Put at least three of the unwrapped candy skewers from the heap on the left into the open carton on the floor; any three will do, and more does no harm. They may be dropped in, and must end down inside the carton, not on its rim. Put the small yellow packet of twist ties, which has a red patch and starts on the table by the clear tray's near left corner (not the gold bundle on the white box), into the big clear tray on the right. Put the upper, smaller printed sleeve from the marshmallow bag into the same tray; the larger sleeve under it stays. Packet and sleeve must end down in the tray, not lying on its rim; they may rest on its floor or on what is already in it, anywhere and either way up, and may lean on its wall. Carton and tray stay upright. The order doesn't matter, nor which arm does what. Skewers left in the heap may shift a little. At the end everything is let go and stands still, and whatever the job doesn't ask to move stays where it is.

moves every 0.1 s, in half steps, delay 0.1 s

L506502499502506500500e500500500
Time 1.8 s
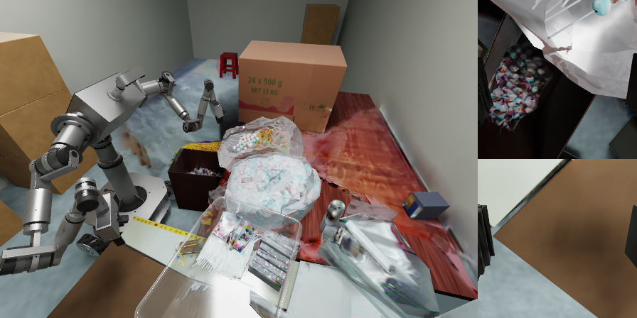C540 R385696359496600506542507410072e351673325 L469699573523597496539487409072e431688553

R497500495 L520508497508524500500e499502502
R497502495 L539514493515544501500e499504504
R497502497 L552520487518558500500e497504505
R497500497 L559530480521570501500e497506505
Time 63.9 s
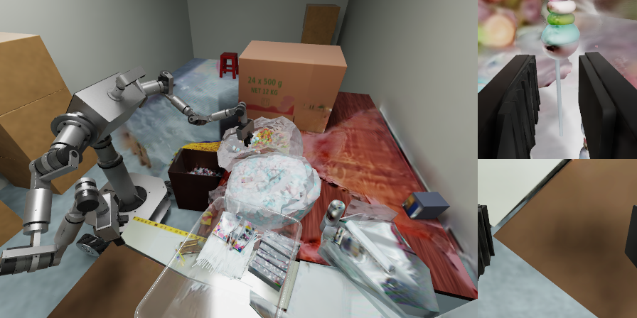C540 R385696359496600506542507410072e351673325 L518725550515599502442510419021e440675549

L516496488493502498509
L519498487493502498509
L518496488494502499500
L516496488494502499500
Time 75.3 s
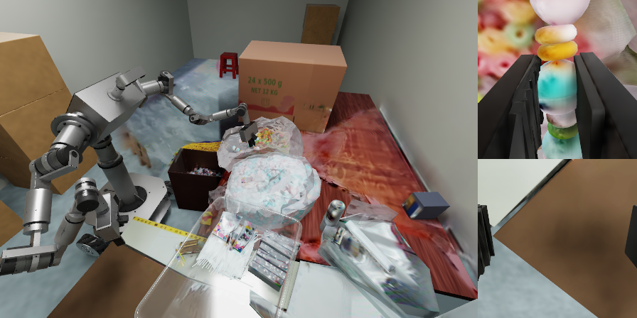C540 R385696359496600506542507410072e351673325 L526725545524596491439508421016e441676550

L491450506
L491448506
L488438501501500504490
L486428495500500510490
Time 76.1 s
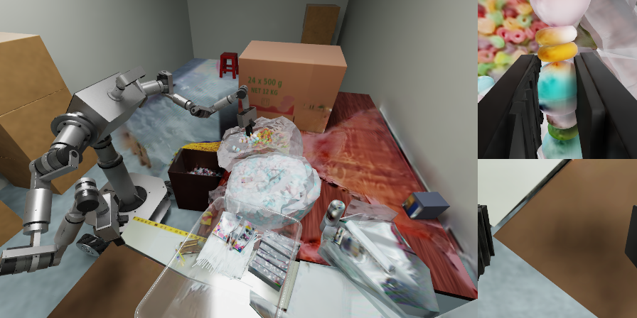C540 R385696359496600506542507410072e351673325 L520698544516598491437503422016e447661546

hold
hold
L495502503e498504499
L482510511504502501490e490516494
L463522517509504502490e479530491
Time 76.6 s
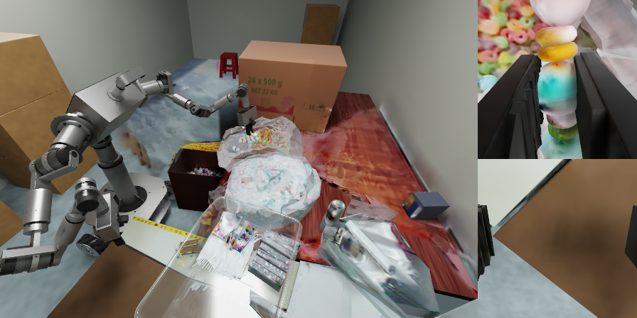C540 R385696359496600506542507410072e351673325 L519698545516598492437504422016e447661546

L444532524509506504490e468544485
L426542532512506507490e457554484
L406548537513506509490e447564484
L392550538511508510490e437568486
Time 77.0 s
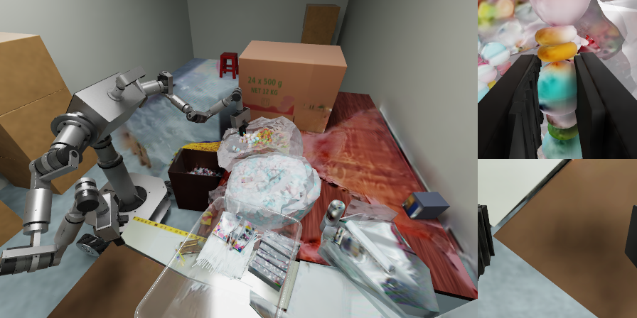C540 R385696359496600506542507410072e351673325 L505705551511599500434507425016e439670543

L376554540510506514490e429570488
L364554541508504515490e422568492
L356552541506504517490e417564495
L357546537502502518490e419556499
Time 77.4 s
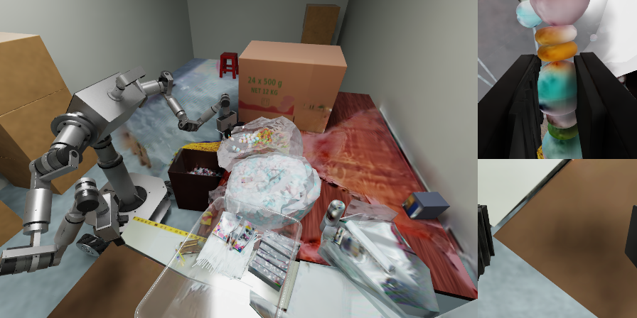C540 R385696359496600506542507410072e351673325 L478716560501600506430505429016e425684541

L358540534500500516490e422548500
L371532529499500515490e429540503
L390524522499500513490e439530504
L421516515498500511490e458520504
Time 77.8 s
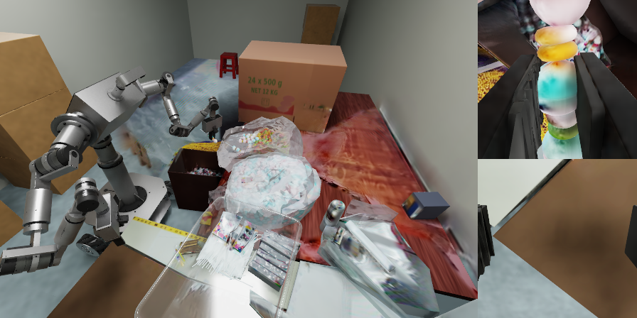C540 R385696359496600506542507410072e351673325 L449723567489599506429496429016e410694541

L455510509498498507490e476510504
L483504504e492504500
hold
hold
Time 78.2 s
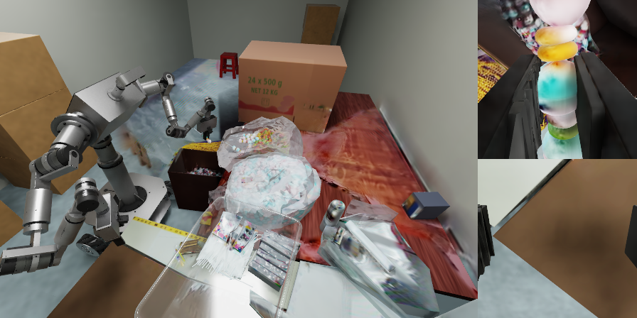C540 R385696359496600506542507410072e351673325 L440725569485599505430493429016e404696541

hold
hold
L500500500500500500535
L500500500500500500535
L500500500500500500517
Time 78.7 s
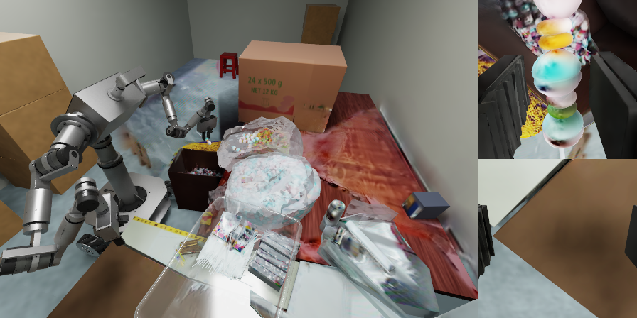C540 R385696359496600506542507410072e351673325 L440725569485599505430493429041e404696541

hold
hold
hold
hold
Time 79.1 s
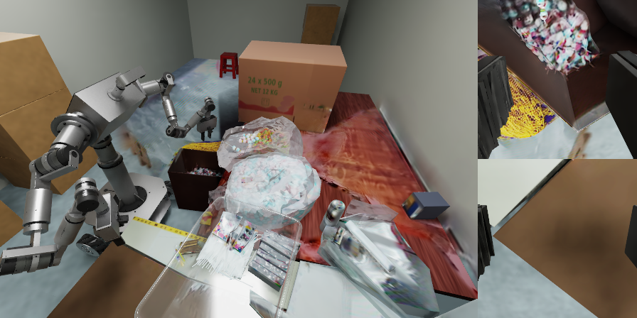C540 R385696359496600506542507410072e351673325 L440725569485599505430493429050e404696541

hold
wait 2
R501500498500502500500e498498499
R502502493498508499500e490494494
R505502486495514497500e483486488
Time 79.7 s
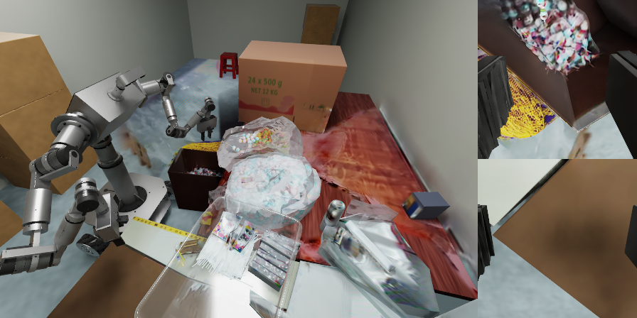C540 R385697358496600506541507409072e351672324 L440725569485599505430493429050e404696541

R509502479493522496500e475478481
R512502472491528496500e470470478
R514502466488530495500e467460475
R521500458485534489500e465452474
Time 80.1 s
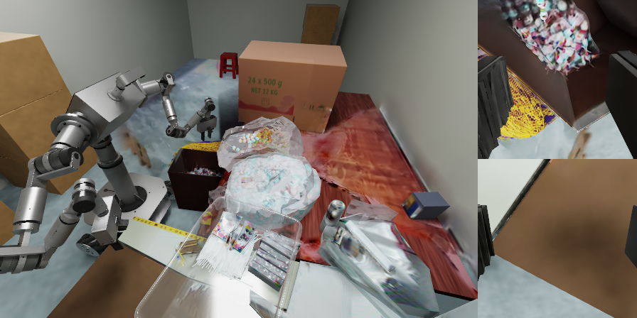C540 R388697353500600500524500403072e346666320 L440725569485599505430493429050e404696541

R526496455485536487500e467442473
R530492454483534488500e473432474
R543486455482530484500e484424477
R552484461481526480500e493420481
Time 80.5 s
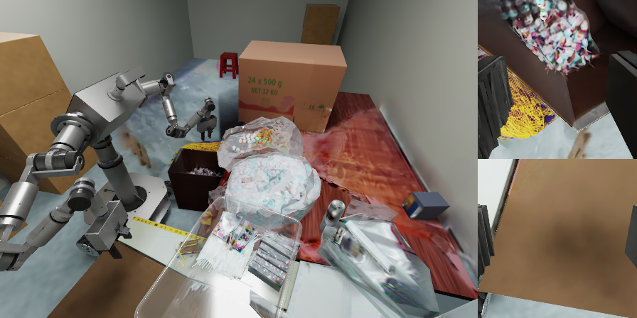C540 R395696344510599488497488401072e340654315 L440725569485599505430493429050e404696541

R558484469481524480500e507418486
R568486484484518477500e520418491
R576488500488510476500e533424498
R579494522492506477500e547430505
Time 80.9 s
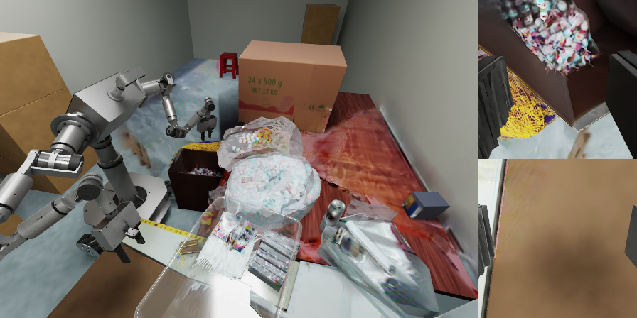C540 R410692340524593473477479405072e342637312 L440725569485599505430493429050e404696541

R582502542497500478500e559438513
R578516566502494481500e568450517
R572524583508492482500e573462521
R561538598513490487500e574476525
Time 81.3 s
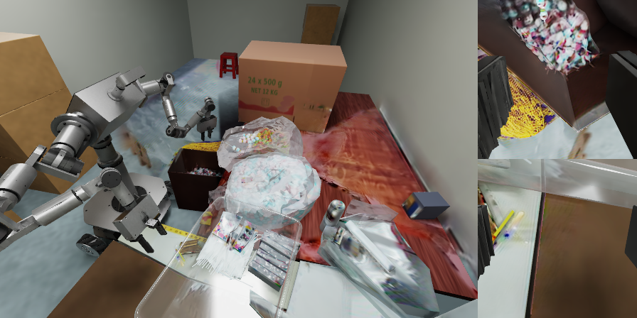C540 R428692351541587474473484405072e354624315 L440725569485599505430493429050e404696541

R548546612517488492500e577490529
R531550620521488495500e571500530
R518554623524488498500e565508532
R505550614523490501500e557516530
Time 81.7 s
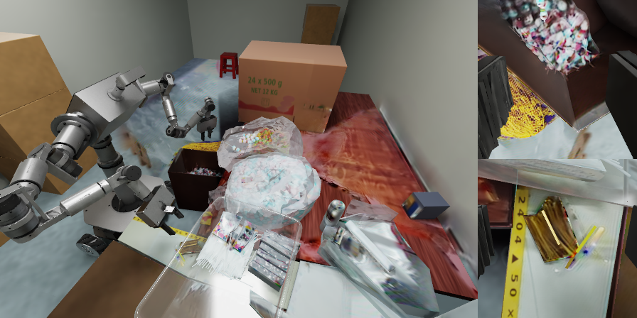C540 R438702375549587490480500402072e369622320 L440725569485599505430493429050e404696541

R495548606521490503500e550522527
R488542595521492503500e541522523
R485534576517494504500e529520520
R488524552511496503500e522516513
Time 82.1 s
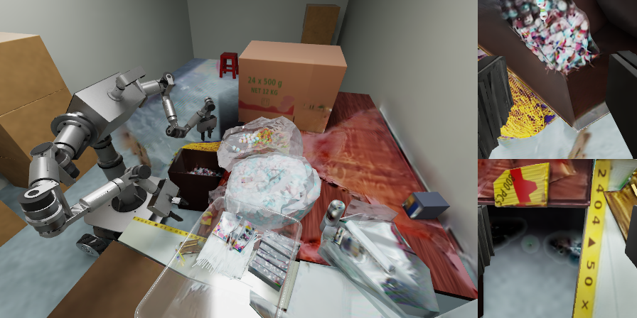C540 R437711397548587508486517402072e379626326 L440725569485599505430493429050e404696541

R493514531507498502500e513510509
R497506513e505504503
hold
hold
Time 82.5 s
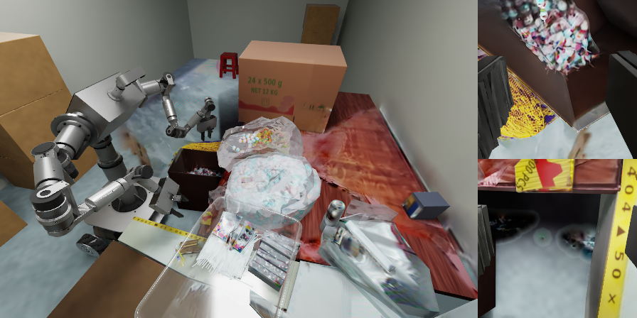C540 R436713403547588512487521403072e382628328 L440725569485599505430493429050e404696541

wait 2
R504504501e502502501
R518512498499504496500e508506506
R534524494500510490500e517512512
R544534494499512486500e523518519
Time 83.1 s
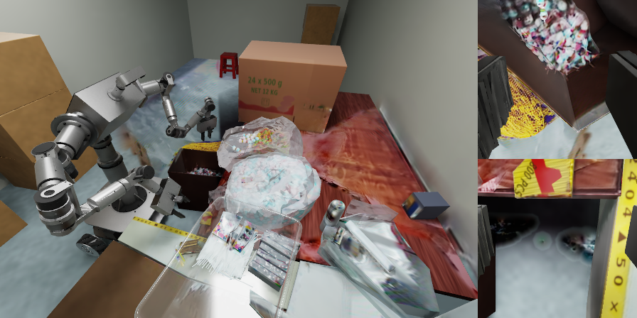C540 R439715403549586511485521403072e383629329 L440725569485599505430493429050e404696541

R550540496498510484500e528526524
R552544504500510484500e529532528
R549546509502508481500e530534530
R541546517504506483500e525536529
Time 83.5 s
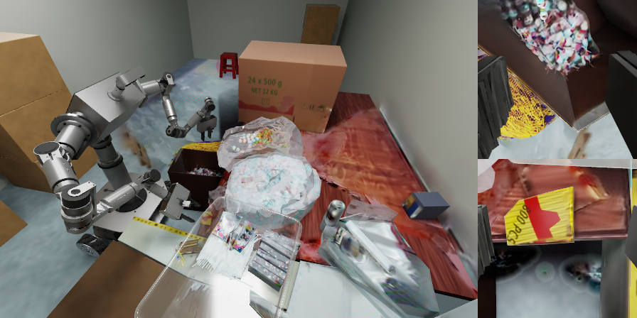C540 R451723402561579506480524405072e389634334 L440725569485599505430493429050e404696541

R533540519506504484500e521536526
R526534521507500486500e516530523
R517526519504500491500e513524519
R507518513503500495500e507518513
